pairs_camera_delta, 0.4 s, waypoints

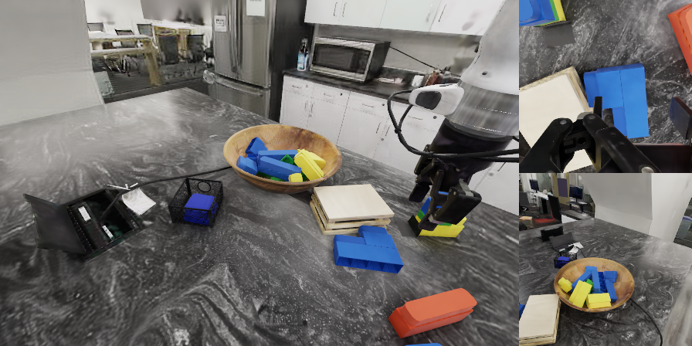R 287 68 403, -3 80 61, -27 58 -77, 66. Camera 428, 4 -81 -58

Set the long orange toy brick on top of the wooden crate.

position x=+9 y=+81 z=-59 rotation rx=-0.3 ry=-20.8 rz=-14.0 grip=+1
